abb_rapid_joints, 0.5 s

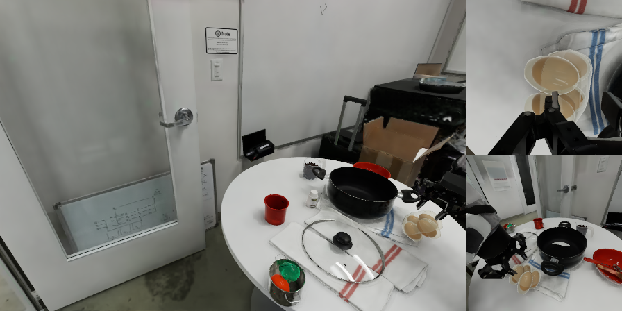R joints -29 43 6 -147 -9 201 61, 414 -128 121, 23 4 -97, 95 20 23, 46. Camera 329 717 612, 72 -52 -46, -58 -81 1
MoveAbsJ [-29.2,43.2,6.1,-146.7,-9.1,201.3,60.8], vmax, fine, tool0;
g_MoveTo 45.6;

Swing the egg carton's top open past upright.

MoveAbsJ [-28.2,42.3,5.6,-146.3,-9.1,198.7,61.2], vmax, fine, tool0;
g_MoveTo 3.4;
